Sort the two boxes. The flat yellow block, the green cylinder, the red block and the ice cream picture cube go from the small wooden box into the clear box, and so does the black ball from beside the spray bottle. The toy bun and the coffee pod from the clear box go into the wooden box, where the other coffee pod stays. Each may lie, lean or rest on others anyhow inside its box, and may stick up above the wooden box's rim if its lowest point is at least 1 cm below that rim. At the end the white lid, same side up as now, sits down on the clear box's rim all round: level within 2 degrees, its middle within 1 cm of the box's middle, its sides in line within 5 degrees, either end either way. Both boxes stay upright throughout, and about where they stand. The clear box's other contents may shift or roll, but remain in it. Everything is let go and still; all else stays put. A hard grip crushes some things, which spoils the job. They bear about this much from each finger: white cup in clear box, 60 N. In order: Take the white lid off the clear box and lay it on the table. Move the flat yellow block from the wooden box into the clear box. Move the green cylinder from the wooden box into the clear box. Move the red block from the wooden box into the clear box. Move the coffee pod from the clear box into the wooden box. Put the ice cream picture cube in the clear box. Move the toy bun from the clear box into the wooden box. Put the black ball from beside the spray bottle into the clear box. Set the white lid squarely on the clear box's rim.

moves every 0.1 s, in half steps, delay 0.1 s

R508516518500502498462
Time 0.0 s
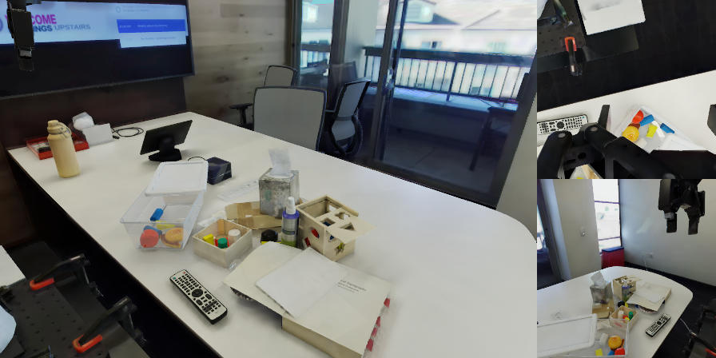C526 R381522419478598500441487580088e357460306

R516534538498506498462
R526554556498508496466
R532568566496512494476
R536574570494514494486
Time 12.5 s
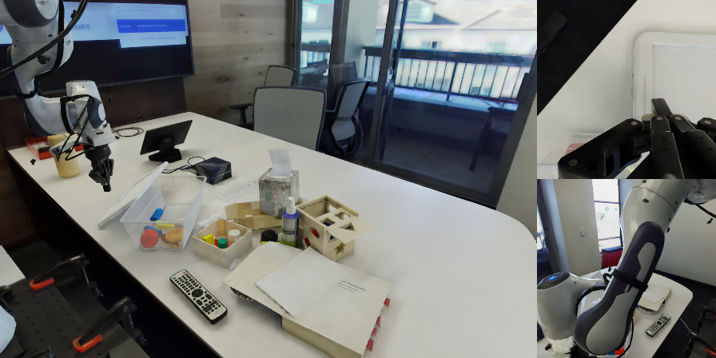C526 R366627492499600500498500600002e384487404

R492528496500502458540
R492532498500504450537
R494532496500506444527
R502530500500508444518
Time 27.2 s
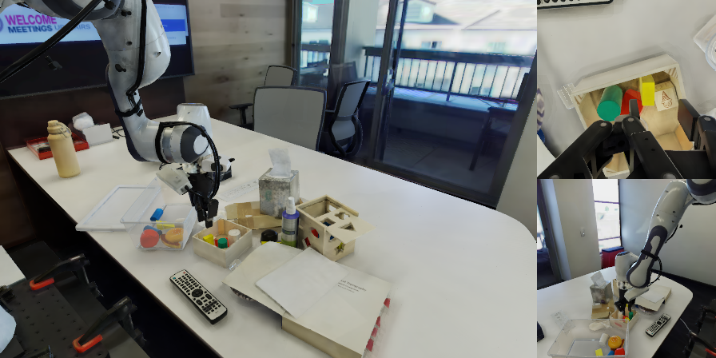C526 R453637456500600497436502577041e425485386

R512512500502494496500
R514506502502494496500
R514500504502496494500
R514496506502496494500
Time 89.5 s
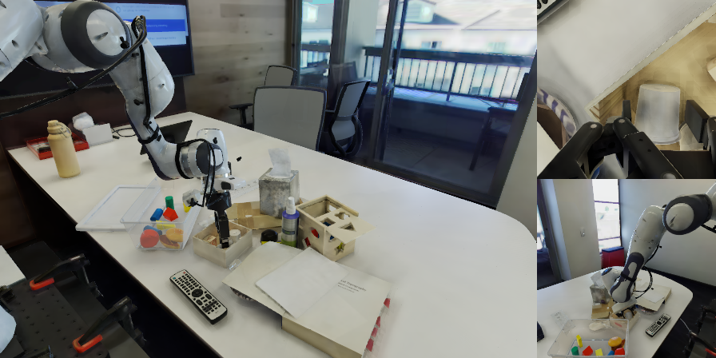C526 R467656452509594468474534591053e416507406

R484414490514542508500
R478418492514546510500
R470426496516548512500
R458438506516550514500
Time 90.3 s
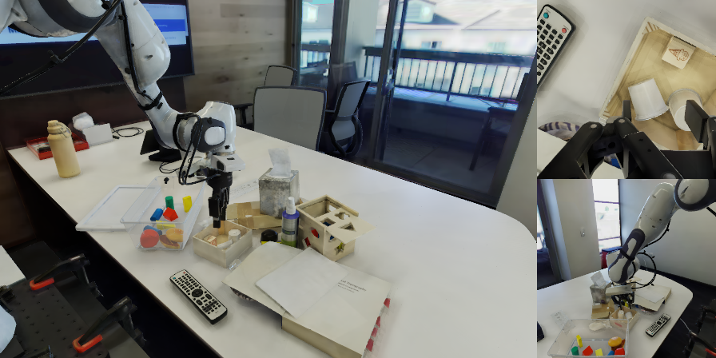C526 R462637457493598484516517597053e416491398

R450488532518550510500
R462506522518546510500
R472518512518542508500
R480522506514536508500
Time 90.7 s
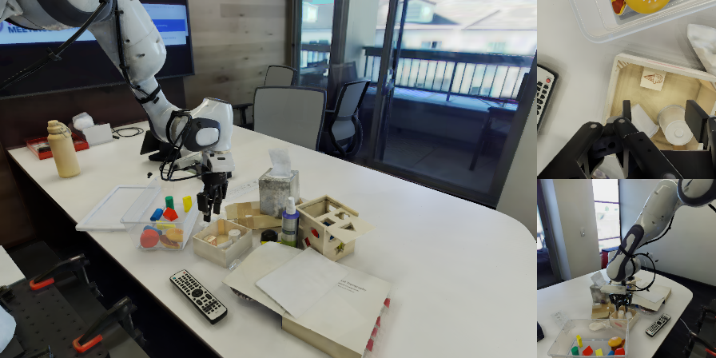C526 R457635462487599494535511593053e415489397

R486522500510526506500
R488520500508518506500
R488522502506514504500
R488526504506510504500
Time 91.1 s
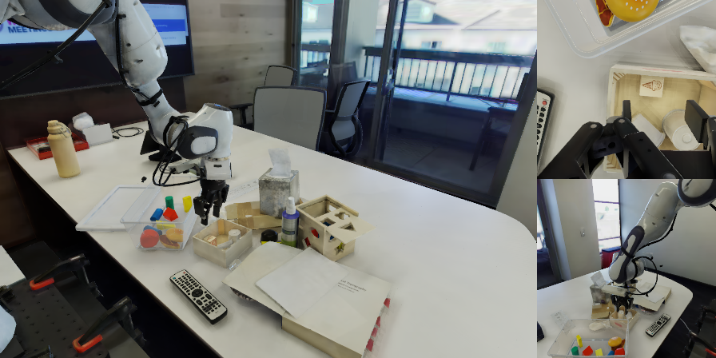C526 R455638462485599501548507587053e417489396

R490528504504510504500
R490524504504508504500
R494518504504506504500
R494512506504504504500
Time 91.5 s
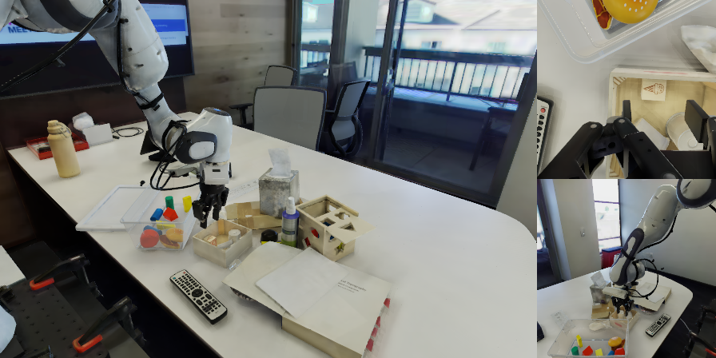C526 R454641462484599502551506586053e418491396

R494508506504504504500
R494506506
R494506506
R496506504
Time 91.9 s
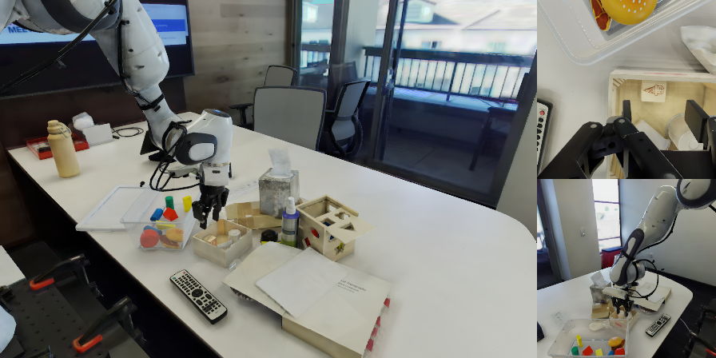C526 R454641462484599503551506586053e418491396

R498506502
R500504500
R500502502
hold
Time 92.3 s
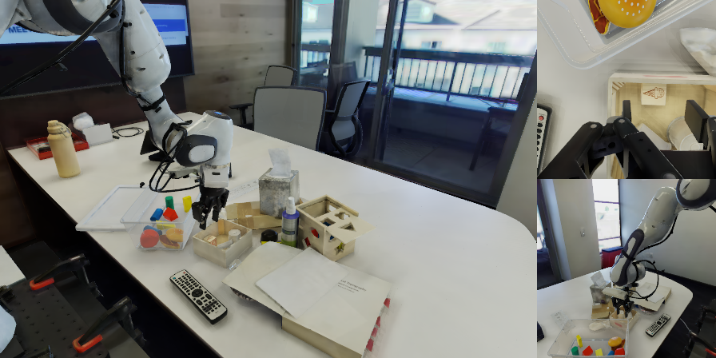C526 R454642463483598504553506585053e419492396

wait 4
R502510504
R504522506
R504532506500496500500
R504540506
R504544506
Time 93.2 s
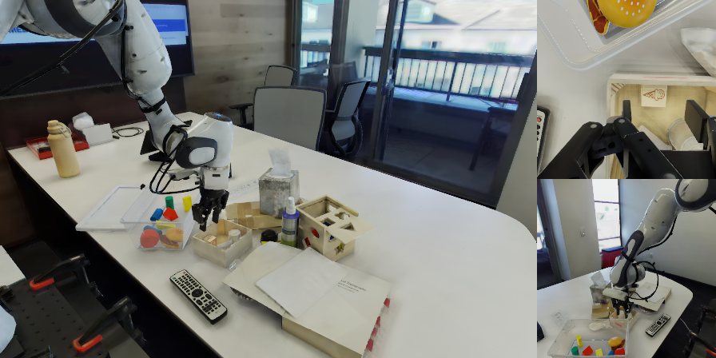C526 R454644463483598504552506585053e420493397

R504544506
R504542506
R504540506
R504530506
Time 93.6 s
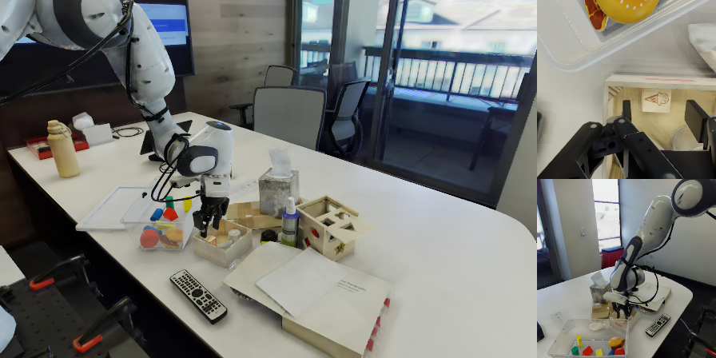C526 R454650463483598504552506585053e421497398

R504526508
R502524506
R502524506
R502518506
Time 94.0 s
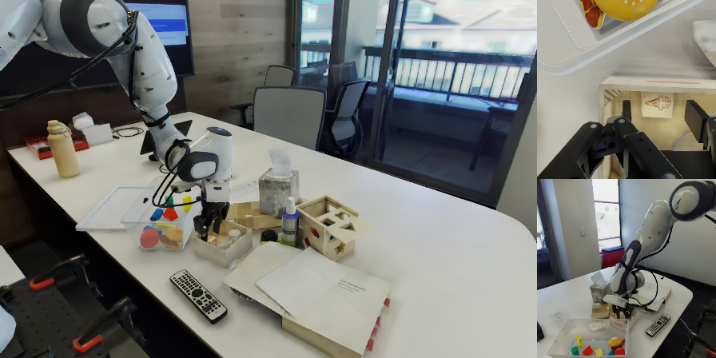C526 R454653463483598504552506585053e422500399

R502520504
R502520504
R502522502
R502518502
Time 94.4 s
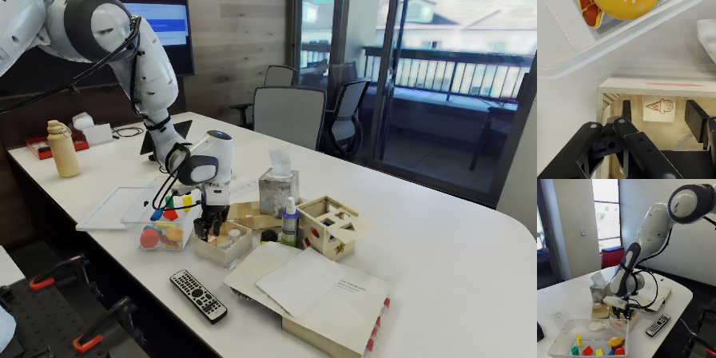C526 R454656463483598504552506585053e422502400

R502514502
R504508504
R504504504
R504502504
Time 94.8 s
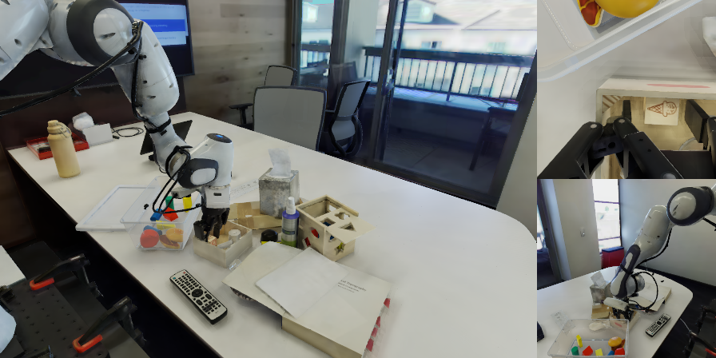C526 R453657463483598504552506585053e422503401

R502502504
R502504502
hold
hold
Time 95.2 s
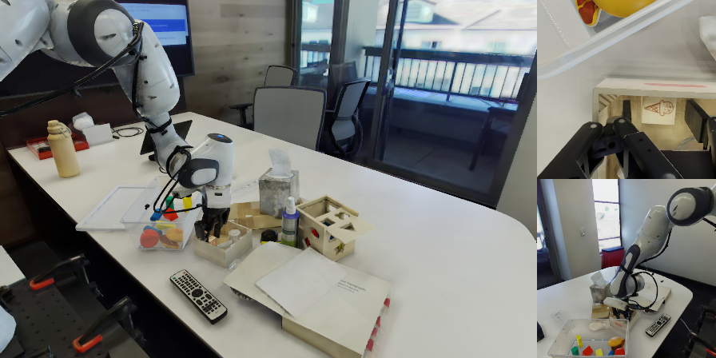C526 R454658463483598504551505586053e423504401

hold
hold
hold
hold
R498498500500500502460
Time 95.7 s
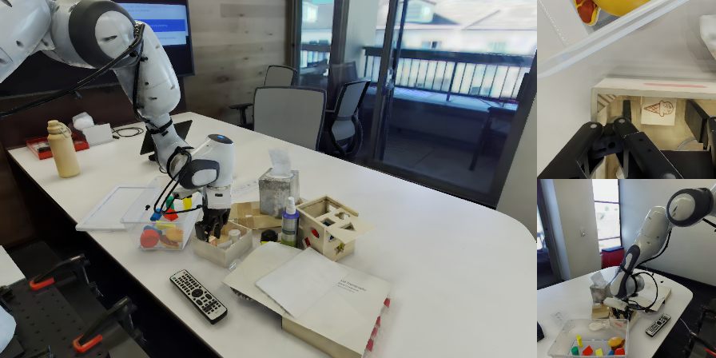C526 R454658463483598504551505586053e423504401

R498498498500500502460
R498498498500500502460
R500498498500500500461
R500498498500500500471
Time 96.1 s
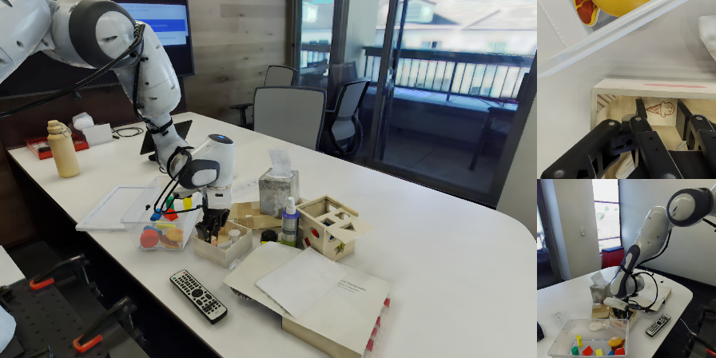C526 R454658463482598505551505586030e423504400

R498498498500500500471
R498498498500500500471
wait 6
R500476492
R504454488
R502410486500496498490
R500374484500494498490
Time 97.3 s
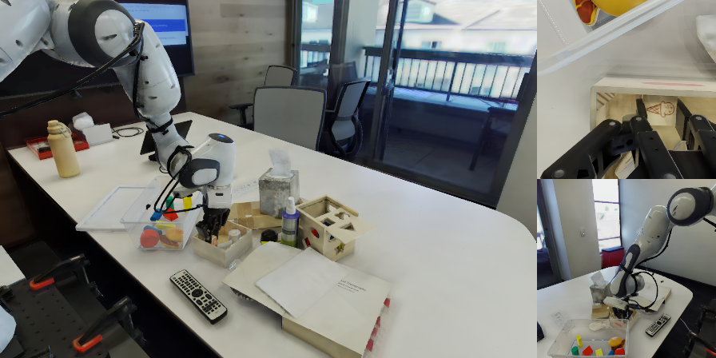C526 R454657463482598505551505586029e423504400

R496342484500490496490
R492324480498488496490
R478334494496486496490
R466352508496484494490
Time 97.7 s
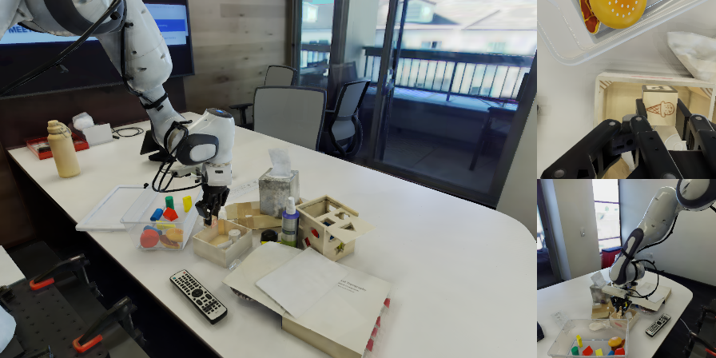C526 R455637466483598508548501588029e419490395

R452400528494486492490
R444444540494488490490
R440476548492490490490
R460494532490496492490
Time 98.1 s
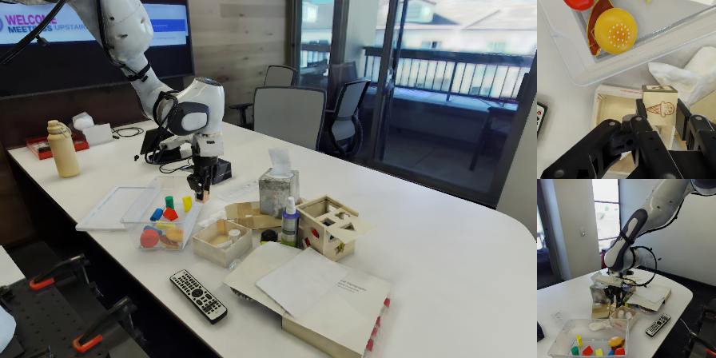C526 R448621473484598509541498591029e413480391

R466500540492498492490
R470502552492498492490
R466504564494496490490
R474508556494498492490
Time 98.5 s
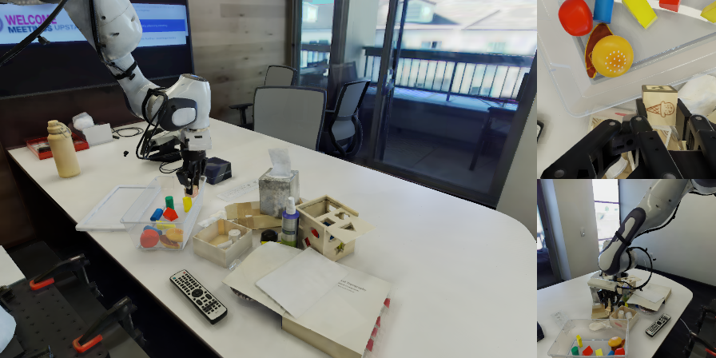C526 R439620479485598508537498593029e408481394

R470512560494498492490
R468514564492498492490
R464516574492498490490
R474514562494498490490
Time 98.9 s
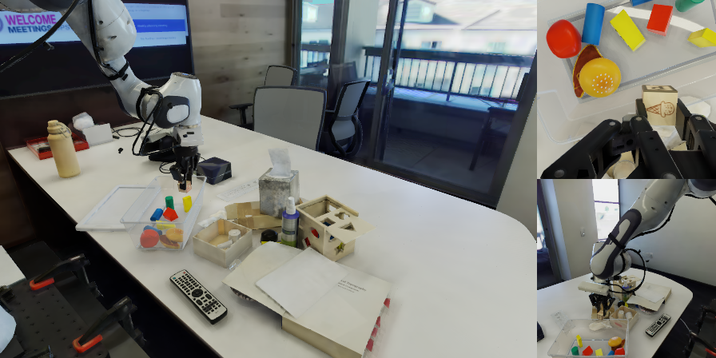C526 R432620488486599508534497594029e405483397

R476532562494498490490
R478548560494496490490
R486552552494496490490
R494572542494496488490
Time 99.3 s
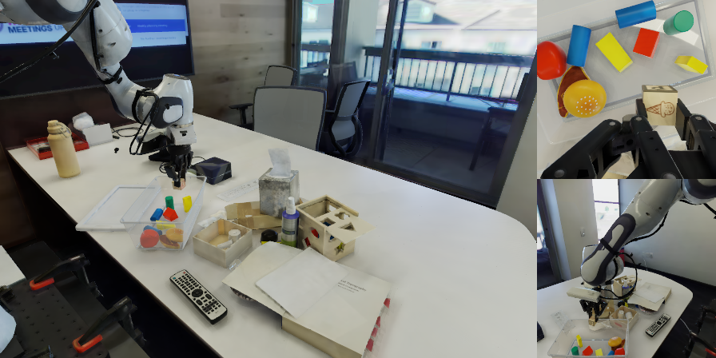C526 R425623496486599508530496595029e403488402

R502586534494496488490
R510572526496498488490
R516580522498498488490
R518584520500498488490
